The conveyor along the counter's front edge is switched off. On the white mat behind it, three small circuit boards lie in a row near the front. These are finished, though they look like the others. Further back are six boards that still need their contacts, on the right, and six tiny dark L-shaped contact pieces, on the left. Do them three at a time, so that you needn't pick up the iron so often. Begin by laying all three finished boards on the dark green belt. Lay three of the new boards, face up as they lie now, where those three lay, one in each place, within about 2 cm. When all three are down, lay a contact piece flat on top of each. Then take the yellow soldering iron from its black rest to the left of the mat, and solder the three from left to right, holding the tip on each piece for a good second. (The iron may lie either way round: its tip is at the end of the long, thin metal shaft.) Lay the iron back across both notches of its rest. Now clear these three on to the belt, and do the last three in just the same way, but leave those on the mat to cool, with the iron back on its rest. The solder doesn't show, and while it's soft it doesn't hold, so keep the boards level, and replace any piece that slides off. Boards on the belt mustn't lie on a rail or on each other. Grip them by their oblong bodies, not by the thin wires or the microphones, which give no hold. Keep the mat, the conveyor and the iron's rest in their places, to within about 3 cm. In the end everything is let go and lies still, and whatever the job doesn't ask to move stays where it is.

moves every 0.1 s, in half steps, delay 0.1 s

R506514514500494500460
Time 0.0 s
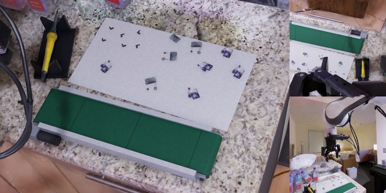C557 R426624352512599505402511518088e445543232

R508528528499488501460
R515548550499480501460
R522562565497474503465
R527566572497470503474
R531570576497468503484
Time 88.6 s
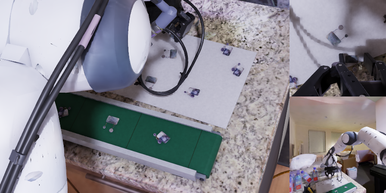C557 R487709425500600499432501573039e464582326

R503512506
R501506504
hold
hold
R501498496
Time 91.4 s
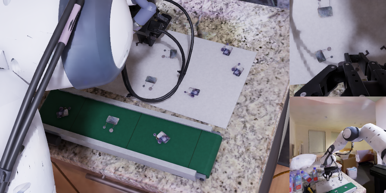C557 R470706418499600497409500542021e460574322

R428494467506444497490
R427492469506444497490
R431492470506446497490
R438492474506450497490
R452494480504458499490
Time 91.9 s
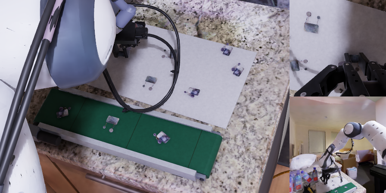C557 R456706412499600497401499512021e458569319

R462498487504464499490
R472502491506470497490
R476506496506474497490
R479506498506478497490
R486508503506480497490
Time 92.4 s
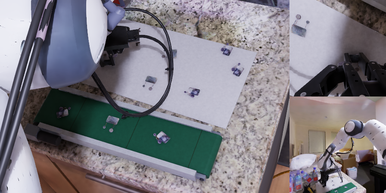C557 R450707408499600497400499497021e456568318

R490510507506484497490
R496512510507486499490
R497512511507488499490
R497512514507490499490
R499512516504492499490
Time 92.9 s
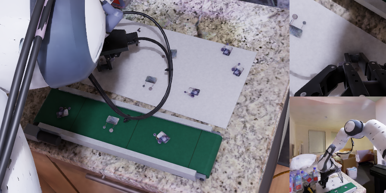C557 R448709407499600497400499490021e456568318

R499512516504494499490
R499512518504494499490
R499512518504494499490
R499512518504494499490
R499512518504494499490
R499510518504494499490
R499510518504496499490
R499508516
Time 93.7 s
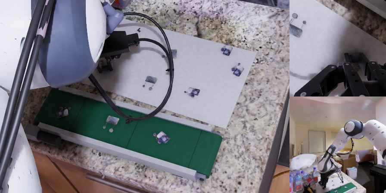C557 R448710407500600498401500488021e456568318

R499504513
R500502508
R499498504
hold
hold
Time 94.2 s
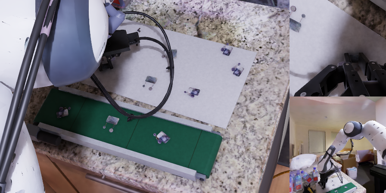C557 R448711409500600499401500487021e456570319

hold
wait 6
R501498496500500500518
R501498496500500500518
R501498496500500500518
R501498496500500500510
